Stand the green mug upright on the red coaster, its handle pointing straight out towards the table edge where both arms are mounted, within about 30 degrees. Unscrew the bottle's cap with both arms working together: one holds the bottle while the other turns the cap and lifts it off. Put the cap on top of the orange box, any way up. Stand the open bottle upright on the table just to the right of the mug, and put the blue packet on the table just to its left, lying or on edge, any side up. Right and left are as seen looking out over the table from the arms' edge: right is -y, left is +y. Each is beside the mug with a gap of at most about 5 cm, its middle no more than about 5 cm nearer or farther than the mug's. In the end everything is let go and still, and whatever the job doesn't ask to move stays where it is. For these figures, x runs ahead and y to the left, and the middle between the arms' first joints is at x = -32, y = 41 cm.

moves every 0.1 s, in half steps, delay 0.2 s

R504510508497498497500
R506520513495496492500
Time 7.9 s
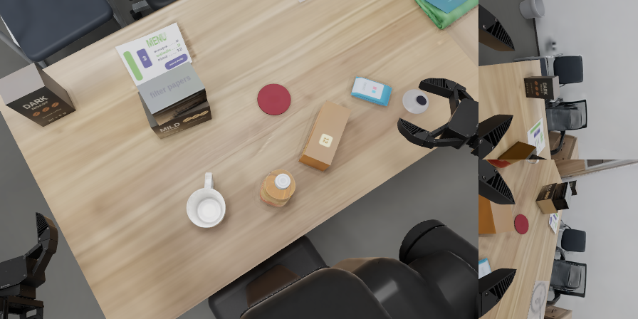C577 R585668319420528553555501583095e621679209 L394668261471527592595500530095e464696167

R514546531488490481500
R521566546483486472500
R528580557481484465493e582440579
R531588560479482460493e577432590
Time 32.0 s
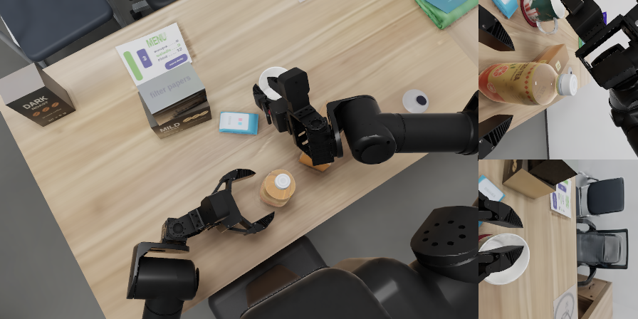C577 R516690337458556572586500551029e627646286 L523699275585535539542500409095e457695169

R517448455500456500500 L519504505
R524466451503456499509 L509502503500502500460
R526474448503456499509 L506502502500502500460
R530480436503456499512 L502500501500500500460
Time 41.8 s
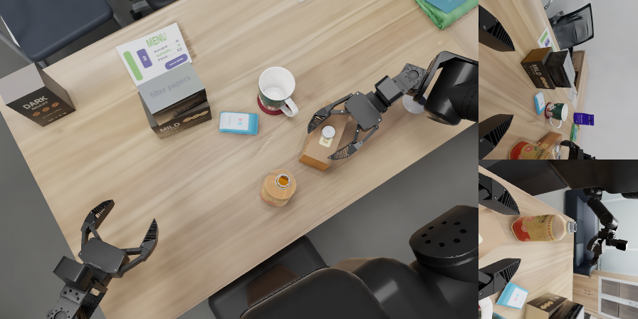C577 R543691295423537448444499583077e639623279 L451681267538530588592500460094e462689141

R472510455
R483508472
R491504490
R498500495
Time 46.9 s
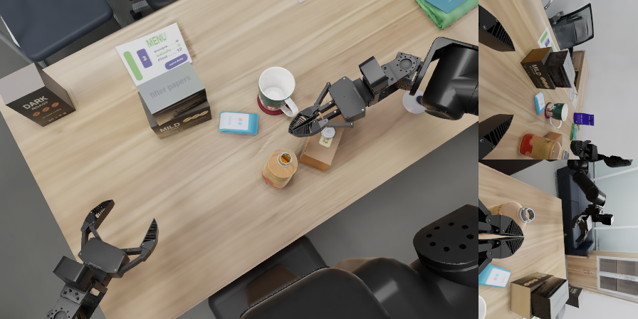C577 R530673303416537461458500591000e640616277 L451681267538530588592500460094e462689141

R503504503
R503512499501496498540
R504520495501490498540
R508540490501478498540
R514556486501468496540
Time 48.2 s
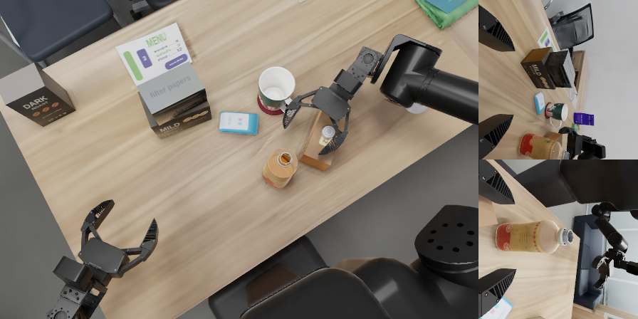C577 R534693297442542430423500564095e629640287 L451681267538530588592500460094e462689141

R504506501
R502506501
R503506499
R503504499
hold
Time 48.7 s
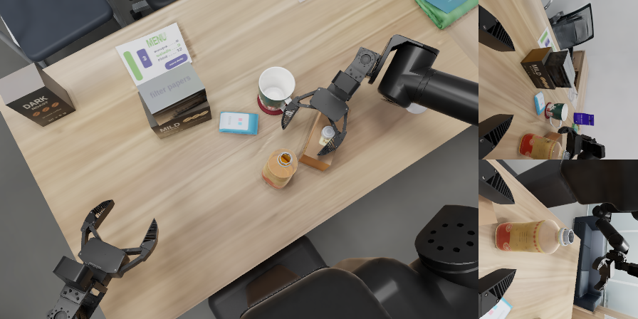C577 R534694297443542430422500563095e629641287 L451681267538530588592500460094e462689141

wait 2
R493506491
R485512482
R473522464
R460528451
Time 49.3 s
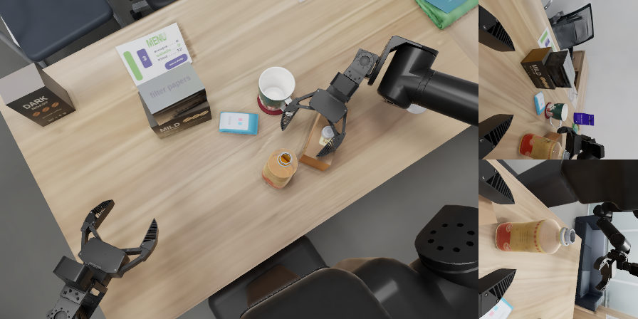C577 R533695296443543430423500563095e629641287 L451681267538530588592500460094e462689141

R463524450
R470520459
R482514474
R489508483
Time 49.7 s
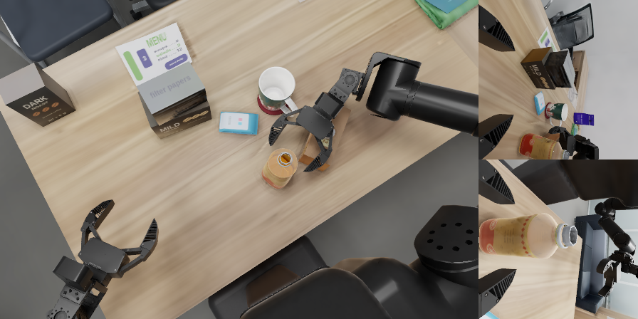C577 R526700288443543430423500563095e627644287 L451681267538530588592500460094e462689141

R495502492499500502460
R496500494499500502460
R497500497500500500460
R497500497500500500460
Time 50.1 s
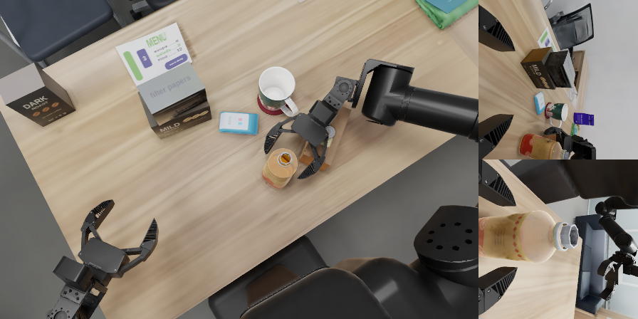C577 R524702285443543430423500563083e627645287 L451681267538530588592500460094e462689141

R499502497500500500460
R499502497500500500460
R499492497500500500460
R498484499
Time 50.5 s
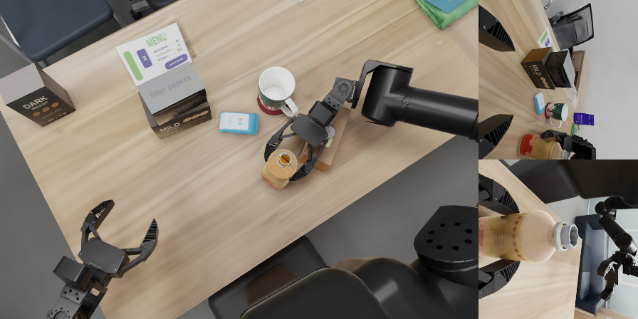C577 R524702285443543430423500563068e627645287 L451681267538530588592500460094e462689141

R499468502
R497456501
R497464501
R497478501
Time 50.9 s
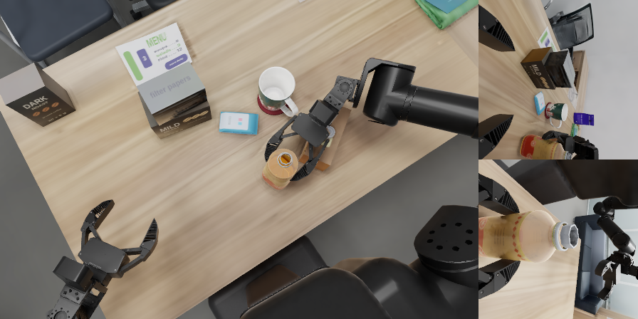C577 R524698284443543430423501563068e628643287 L451681267538530588592500460094e462689141

R499488502
R499492502
R497494501
R497494501
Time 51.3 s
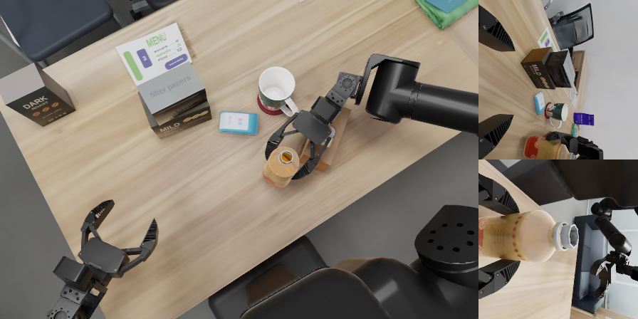C577 R524695284443543430423501563068e629641287 L451681267538530588592500460094e462689141

R497494501
R498496499
hold
hold
hold
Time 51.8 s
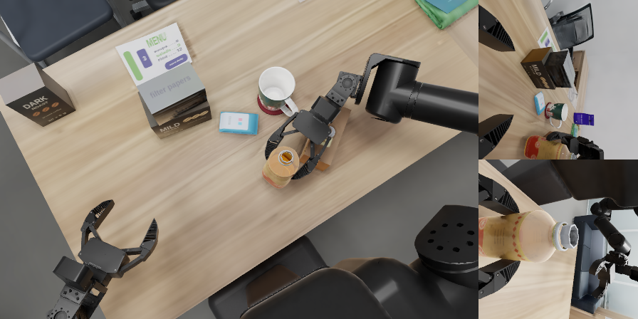C577 R524695284443543430423501563068e629641287 L451681267538530588592500460094e462689141

hold
R501496513500502500490
R503494527500506500490
R501470549500512500490
R498444563500516500490
R504424570502516501490
R514418567502516501490
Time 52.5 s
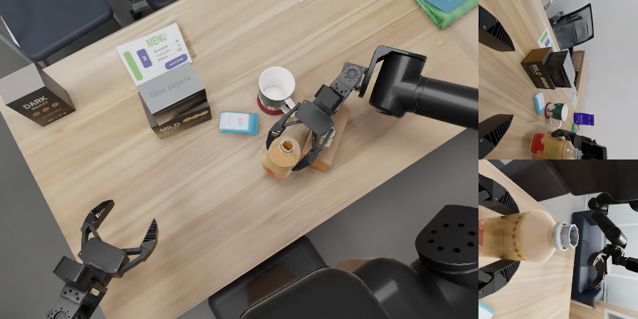C577 R524690291439542433426501568068e629639287 L451681267538530588592500460094e462689141

R529424571503516499490
R544430572503516499490
R556448578503520499490
R563464583502522501490
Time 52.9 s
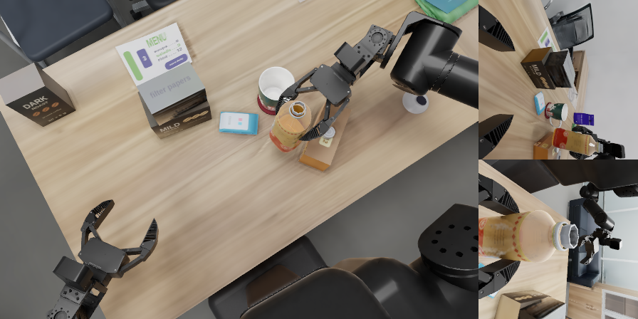C577 R528674305432542440435501576068e633631286 L451681267538530588592500460094e462689141

R563488589500524500490
R562508593501524498490
R551534592499524497490
R539550591498526499490
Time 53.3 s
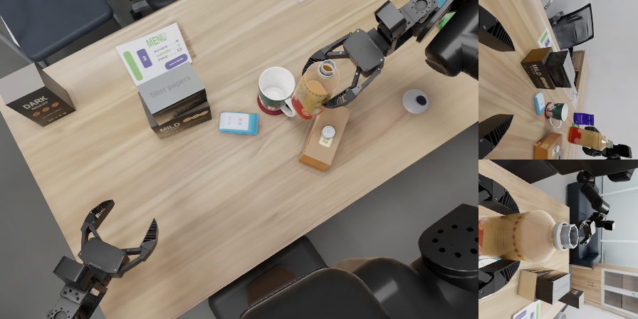C577 R540667322423542452447500585068e636625283 L451681267538530588592500460094e462689141

R520570584498524499490
R508580582500522500490
R493588566498518499490
R488592555498516499490e458582516
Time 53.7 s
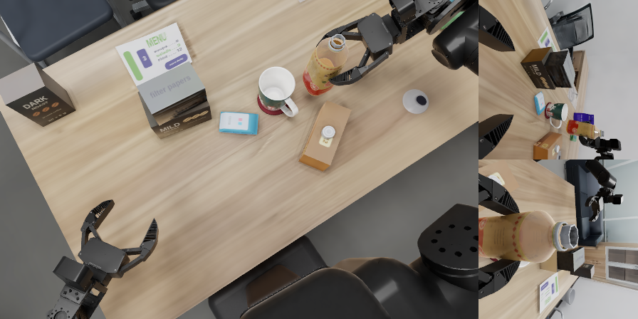C577 R546677341416542466463500593068e633632286 L451681267538530588592500460094e462689141

R489582534500510500490e463574508
R494568521497508501490
R500546513
R500534504
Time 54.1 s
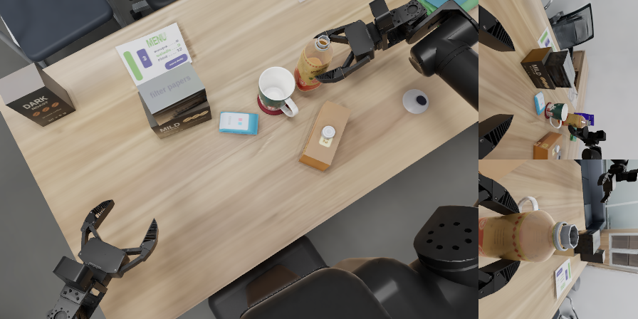C577 R544694350413542474471500596068e625645289 L451681267538530588592500460094e462689141

R502524501
R501520498
R501514498501498498527
R501512498501498498527
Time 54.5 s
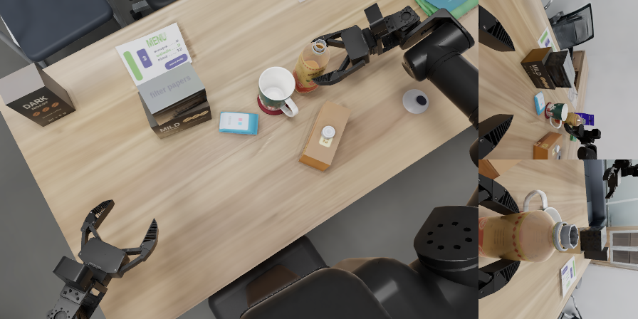C577 R544700351413542475472500596068e622649289 L451681267538530588592500460094e462689141

R501506498500500500524
R501506496498500499512
R501506496
R501506498
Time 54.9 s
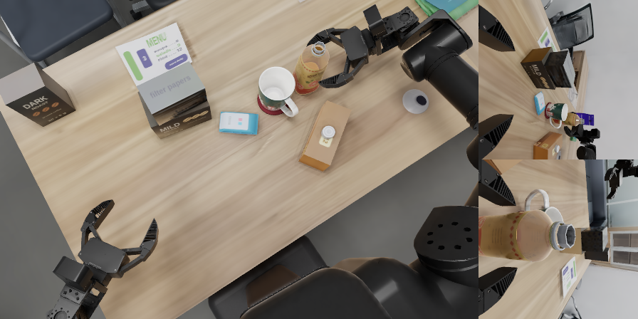C577 R544701351413542475472500596093e621650290 L451681267538530588592500460094e462689141

R501506498
R501506498
R501504498
hold
hold
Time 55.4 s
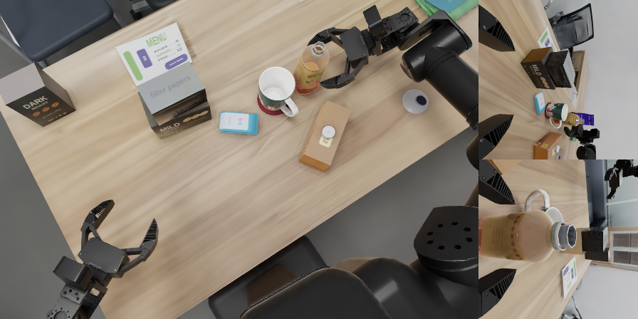C577 R544702351413542474472500596095e621650290 L451681267538530588592500460094e462689141

hold
R512496502
R523490506
R541478515
R554470520
R561458525
R561452525
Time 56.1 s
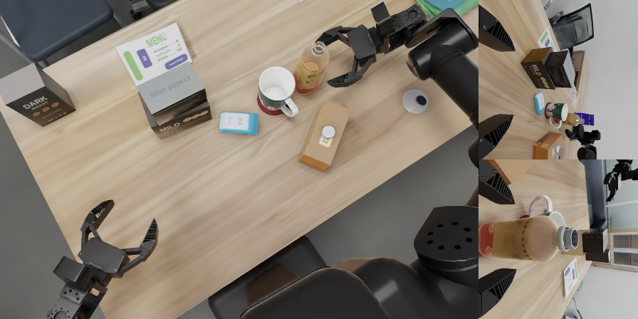C577 R550700352414543473471502596095e622649290 L451681267538530588592500460094e462689141

R554430522
R548410520504504501500
R539414516
R532434512
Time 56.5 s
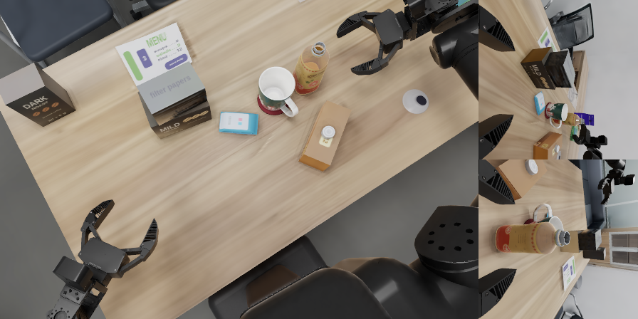C577 R561689356413542474472501596095e624644290 L451681267538530588592500460094e462689141

R518458509
R512472509
R505486504
R501492503
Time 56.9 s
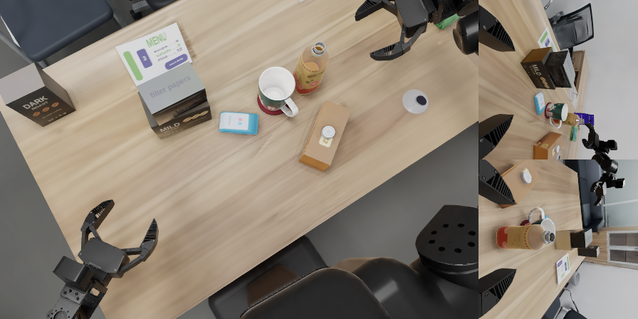C577 R567678358413543475472500596095e628639289 L451681267538530588592500460094e462689141

R501494503
R501494503
R499494502
R499496502
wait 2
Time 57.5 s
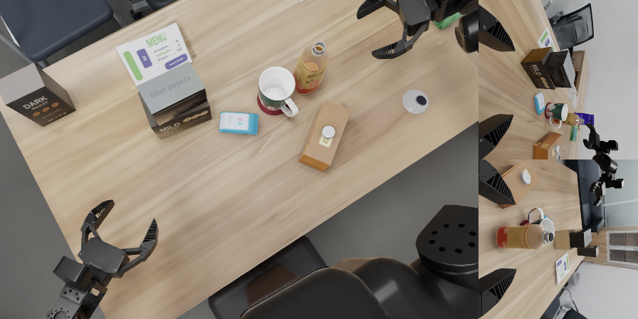C577 R567676358413543475473500596095e628638289 L451681267538530588592500460094e462689141

hold
hold
hold
hold
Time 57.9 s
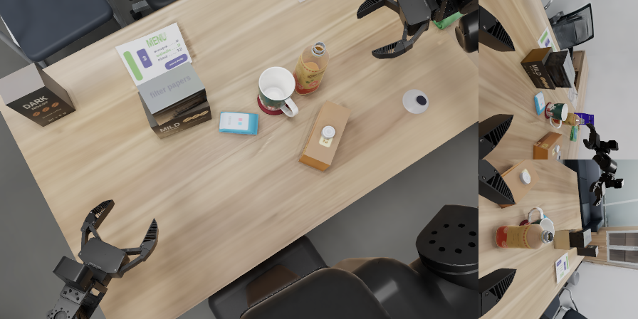C577 R567676358413543475473500596095e628638289 L451681267538530588592500460094e462689141

hold
hold
hold
hold
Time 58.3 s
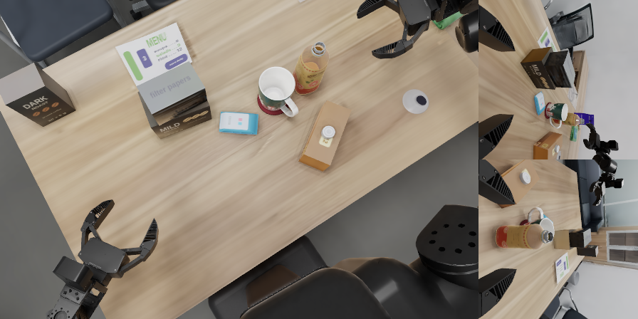C577 R567676358413542475473500596095e628638289 L451681267538530588592500460094e462689141

hold
hold
hold
hold
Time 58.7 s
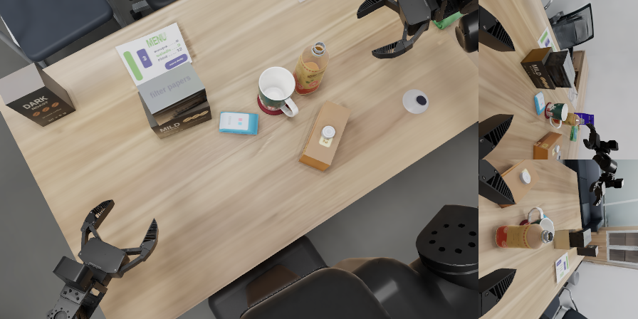C577 R567676358413542475473500596095e628638289 L451681267538530588592500460094e462689141

done
